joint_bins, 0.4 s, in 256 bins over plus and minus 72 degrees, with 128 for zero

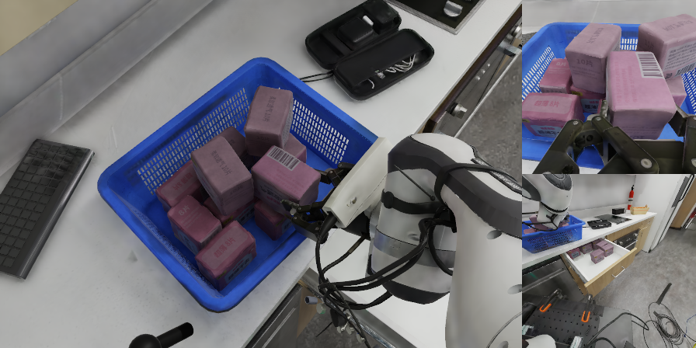R joints -4 -8 13 -148 107 140 45, 519 180 145, 53 69 -49, 79 -62 -1, 64. Camera 146 204 851, 49 5 -87, 3 -100 -4

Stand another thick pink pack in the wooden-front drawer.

127 114 126 127 104 127 151 76
